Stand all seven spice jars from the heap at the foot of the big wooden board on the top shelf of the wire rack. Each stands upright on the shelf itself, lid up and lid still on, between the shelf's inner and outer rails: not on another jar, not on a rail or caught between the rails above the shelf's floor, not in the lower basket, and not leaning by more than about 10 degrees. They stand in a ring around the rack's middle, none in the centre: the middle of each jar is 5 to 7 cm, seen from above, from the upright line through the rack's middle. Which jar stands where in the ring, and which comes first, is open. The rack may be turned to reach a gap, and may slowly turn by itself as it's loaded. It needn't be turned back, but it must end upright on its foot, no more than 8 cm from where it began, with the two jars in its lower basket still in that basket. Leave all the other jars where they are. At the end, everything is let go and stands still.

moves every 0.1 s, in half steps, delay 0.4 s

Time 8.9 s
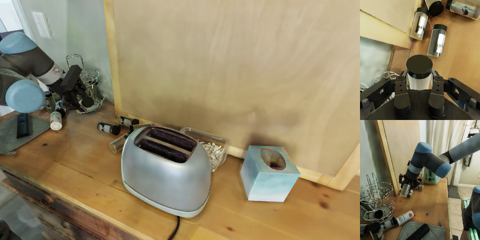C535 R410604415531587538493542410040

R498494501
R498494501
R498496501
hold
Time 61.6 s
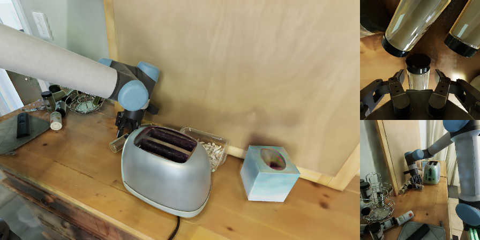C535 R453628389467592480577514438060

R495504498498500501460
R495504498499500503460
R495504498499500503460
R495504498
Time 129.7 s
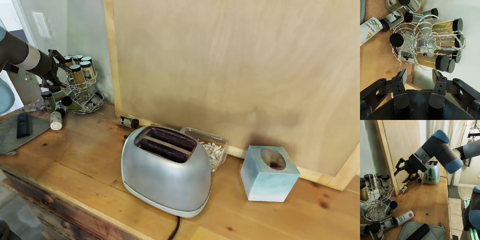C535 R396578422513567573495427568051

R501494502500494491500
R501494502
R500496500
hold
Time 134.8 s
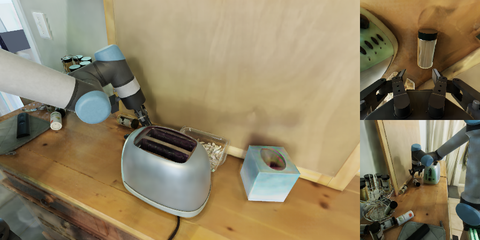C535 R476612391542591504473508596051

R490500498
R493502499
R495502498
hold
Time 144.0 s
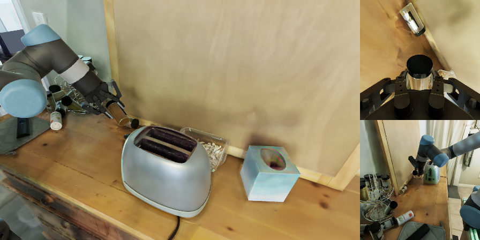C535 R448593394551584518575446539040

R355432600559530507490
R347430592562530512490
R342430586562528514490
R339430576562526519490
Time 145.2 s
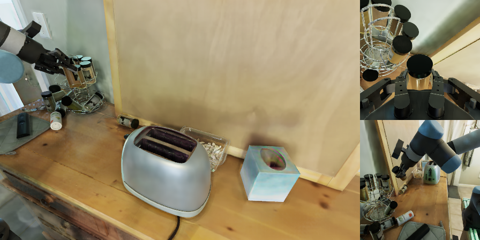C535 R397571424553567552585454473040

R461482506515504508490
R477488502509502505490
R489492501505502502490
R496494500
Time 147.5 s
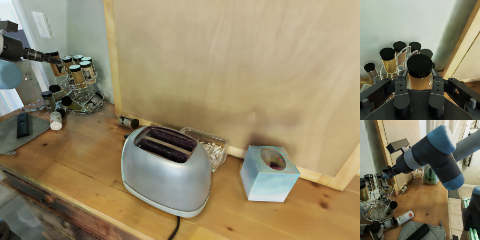C535 R384567434555547569581490442040

R504554507
R504554505
R504556503
R504556503
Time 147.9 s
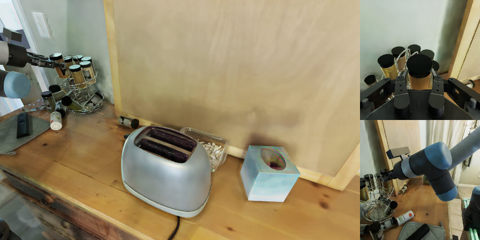C535 R384571437558541570577500436040

R503550501
R500500500500500500490
hold
R500494500
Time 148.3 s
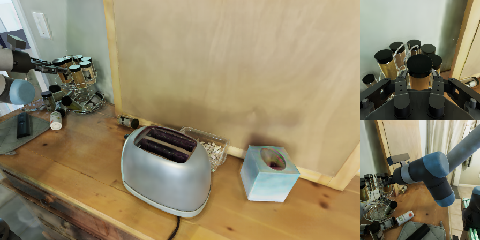C535 R385577438559540570576502435040

R500494500
hold
hold
hold
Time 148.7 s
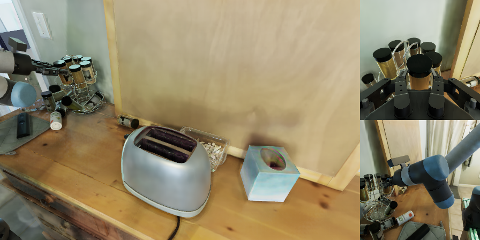C535 R385577438559540570576502435040

hold
hold
hold
hold
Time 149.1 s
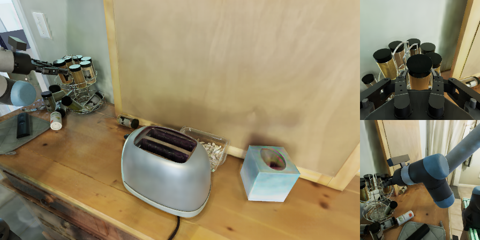C535 R385577438559540570576502435040

R499492498
R498484496
R500480496
R499478494
R497484495
R498490496
R499494498
hold
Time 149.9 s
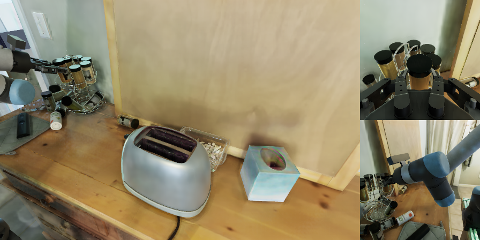C535 R385575438559540570576502435040

hold
hold
hold
hold
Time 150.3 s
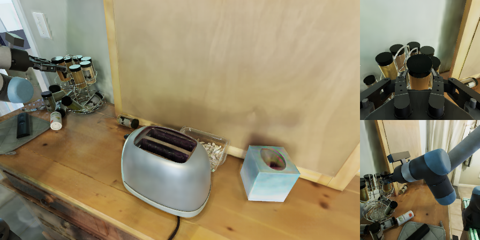C535 R384573437559540570576502435040

R499502498
R501504497
R501508497
R501512497
R502516499
R500520500
R501522502
R501524502
R503524501
R502524499
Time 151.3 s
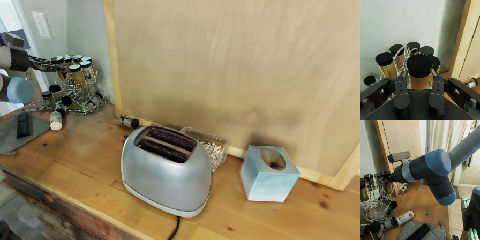C535 R384574437559540571576502435040

R502524499
R502520499
R502520499
R502520499
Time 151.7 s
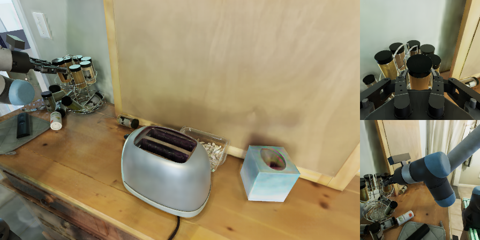C535 R384576437559540571576502435040

R503520501
R503520501
R503518501
R502516499
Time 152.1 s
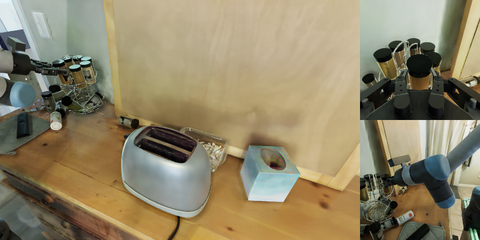C535 R384577437559540571576502435040

R504516498
R504516498
R504516498
R504516498
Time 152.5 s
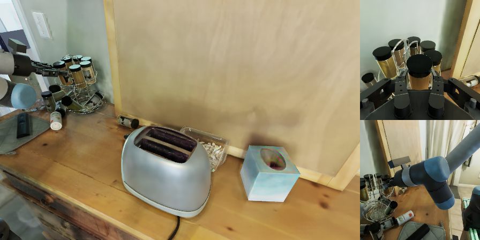C535 R384579438559540571576502436040

R502516499
R502516499
R502516499
R502516499
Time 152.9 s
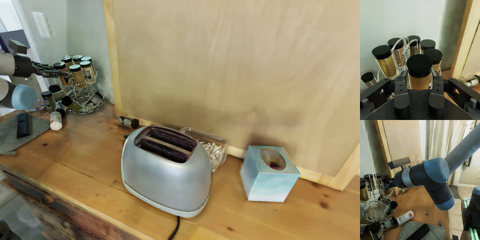C535 R384579438558540571576502436040

R502516499
R504514498
R504512498
R504510498
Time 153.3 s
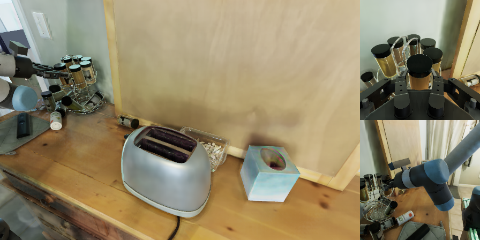C535 R385580438558540571576502436040

R502510499
R502508499
R502508499
R502506499
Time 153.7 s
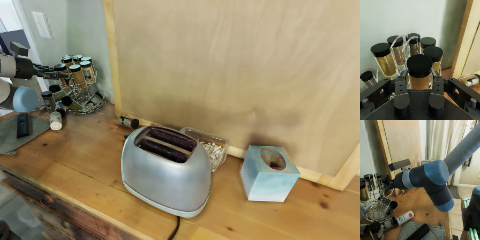C535 R385581438558540571576502435040

R502504499
hold
hold
hold
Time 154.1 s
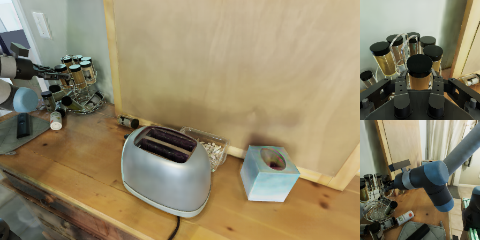C535 R385582438559540570576502435040

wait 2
R499498503
R499498503502500499514
R499498503502500499511
R499498503502500499511
R499498503502500499511
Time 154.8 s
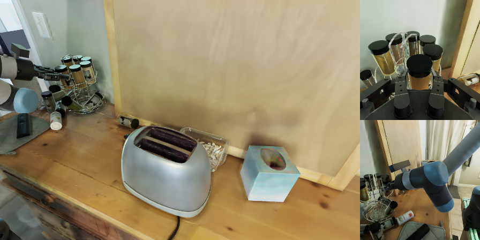C535 R385582438559540570576502435040

R499498503500500500510
hold
hold
hold
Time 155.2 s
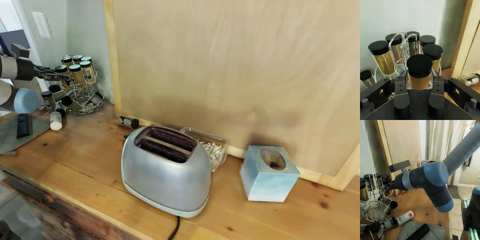C535 R385582438559540570576502435046

hold
hold
hold
hold
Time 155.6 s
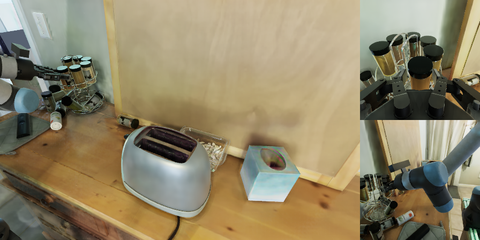C535 R385582438559540571576502435051

hold
hold
R493496490
R487492482
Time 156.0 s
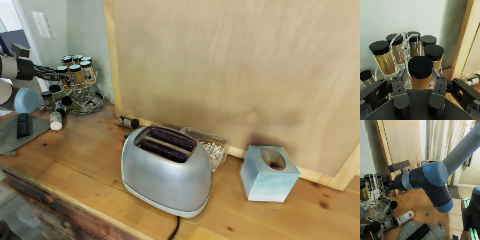C535 R385582438559540570576502435051

R481488474
R476486469
R474486466
R473484467
R472486465503506510500
R472486465505512520500
R473486462507518532500
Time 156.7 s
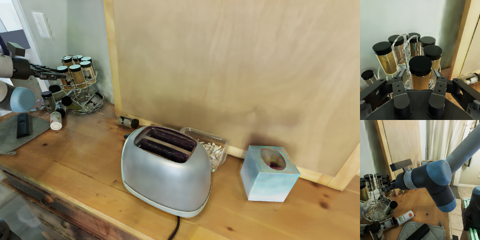C535 R383580435559540571576502435051

R473486462509524542500
R474482466511528550500
R476478469513530554500
R481472476514532556500
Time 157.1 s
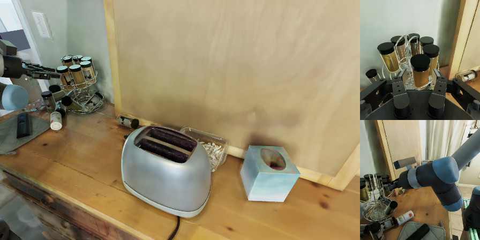C535 R380578432559541570575506434051

R487466482514532556500
R489462487514532556500
R494458492514532556500
R497456495513532554500
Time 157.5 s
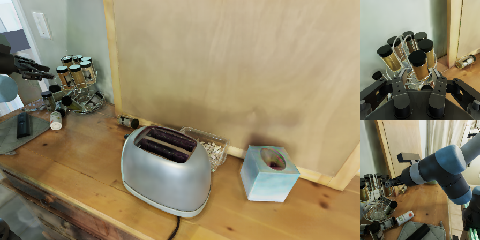C535 R376576427557550565563525426051

R498454496513532554500
R501454497513532554500
R501454497513532554500
R502454499513532554500
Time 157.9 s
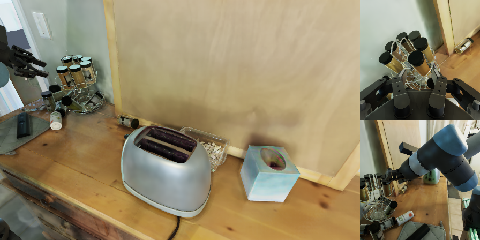C535 R375571426552560561545542421051

R502454499513532554500
R500452500513532554500
R500452500513532554500
R500452500513532554500
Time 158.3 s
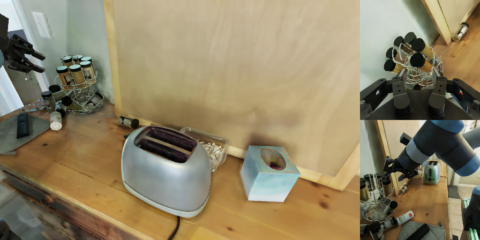C535 R374566426546567558524554419051

R500452500513532554500
R500452500513532554500
R500452500513532554500
R500464500511524541500
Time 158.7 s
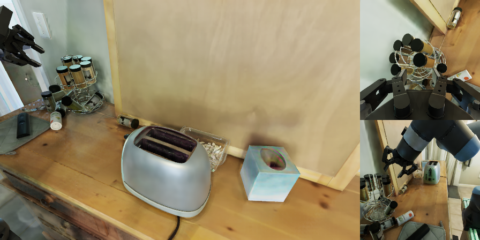C535 R374560426537574556500561421051

R502474499507516528500
R503486501505510515500
R503492501502504508500
R503496501
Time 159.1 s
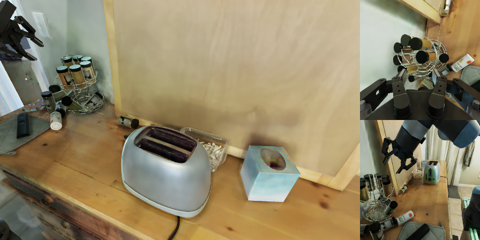C535 R374555426529577556479562425051

hold
hold
hold
hold
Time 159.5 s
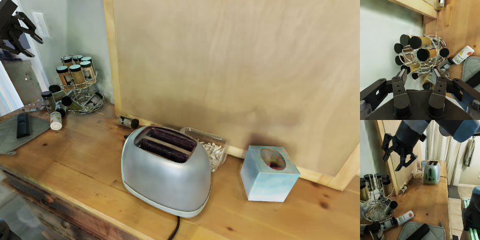C535 R374553425525579557470562428051

hold
hold
R510508502
R537528508
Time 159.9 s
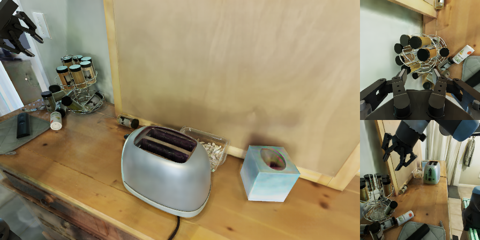C535 R374553426524579557469562428051

R578556513496500500500
R626590517494500501500
R674622511492500502500
R713646499492500502500
R674620493495498503500
R692628473
R700632454
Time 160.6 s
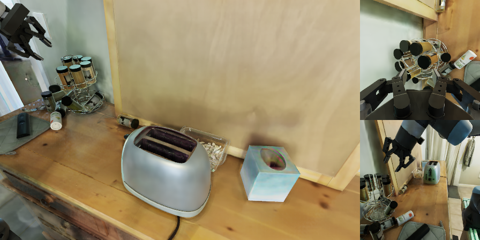C535 R385559427524579556469561427051

R714638433501500502500
R669610440
R661606428504500500500
R643596424
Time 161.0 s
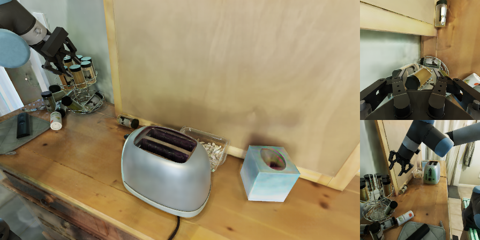C535 R408574426523581554469559425051

R628586424505500497500
R602570435
R568548453
R539532470
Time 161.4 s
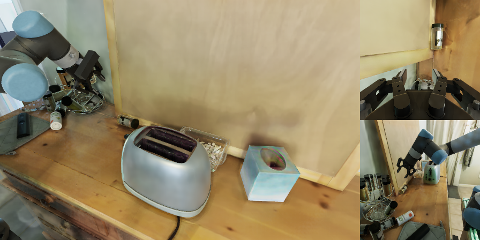C535 R430588419523580555469560426051

R519520484
R507512492
R501510497
R499508498
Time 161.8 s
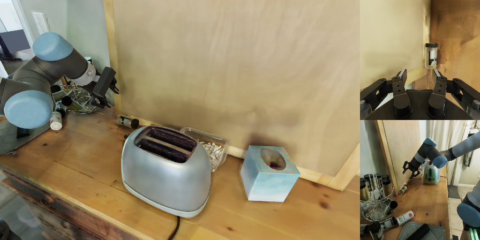C535 R441594412524579556469561427051

R497506499
R497504499
hold
hold
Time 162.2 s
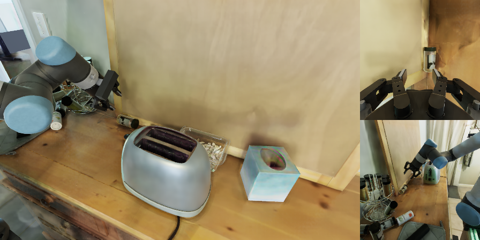C535 R443596411524579556469561427051

hold
hold
hold
R503508505500500500460
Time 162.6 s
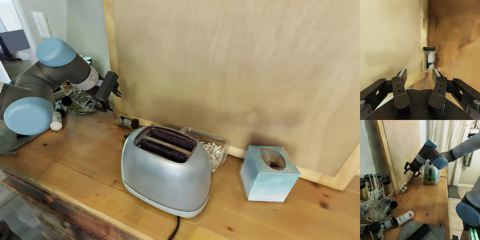C535 R443596410524579556469561427051

R505518511500500500460
R508526516500502500460
R510532520
R508536521500502500465
R509538522500500500479
R509540522500500500492
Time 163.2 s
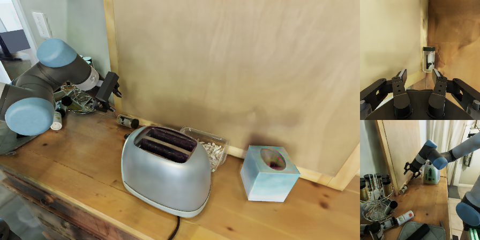C535 R443597411524579556469561427045

R509540522500500500492
R510542524
R508538521
R508538521
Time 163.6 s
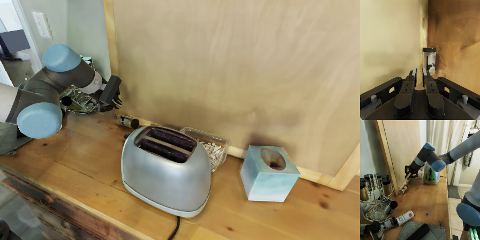C535 R445602414525579556469561427004

R508538521
R508538521
R509540522
R509538522
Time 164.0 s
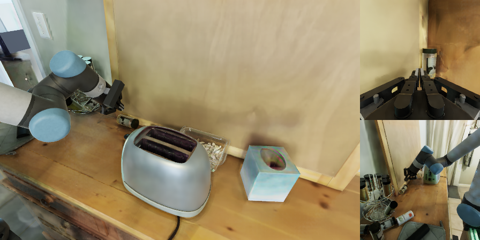C535 R446606416525579556469561427003

R510538524
R510536524
R512536525
R512534525
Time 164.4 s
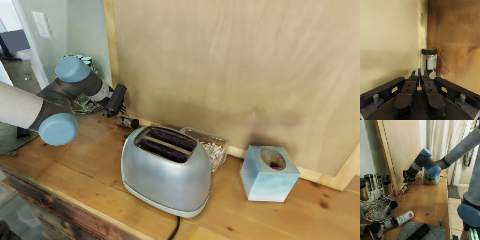C535 R447611418524579556469561427003

R513534527
R511528523
R510522520
R507514514
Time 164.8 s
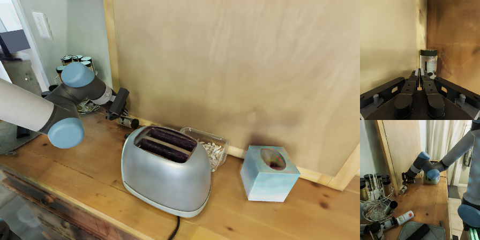C535 R448615421524579556469561427003

R505508511
R504502507
R503502505
R497500495
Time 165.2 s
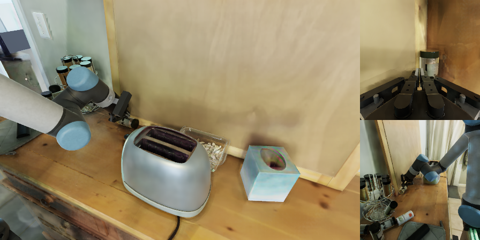C535 R449619423524579556469561427003

R492500484
R488500475
R484502468
R484504463
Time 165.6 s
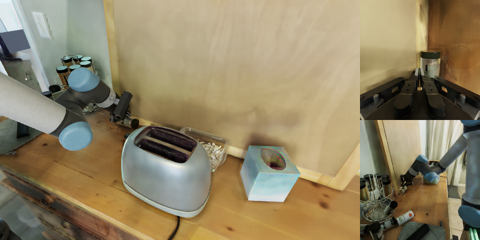C535 R449620424525579556469561427003

R483506461
R483508460
R483510460
R487510469
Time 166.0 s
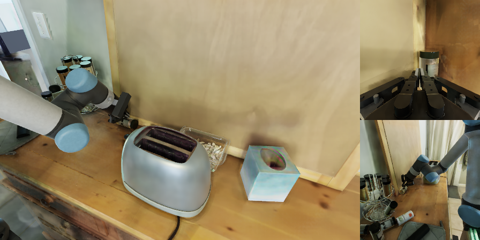C535 R448619421525579556469562427003

R488510470
R489510472
R490508476
R494506483
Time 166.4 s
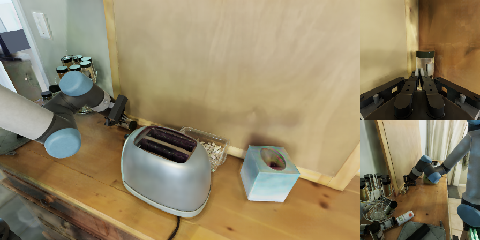C535 R446620417525579556469561427003

R497502488
R499492494
R499482498
R502480499495496513540
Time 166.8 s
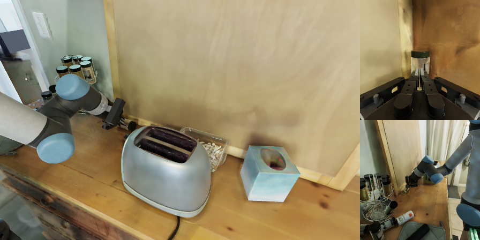C535 R445622414524579556469561427003

R504482500488492526540
R509484500483486539540
R511486499478484546540
R509488500483486537535
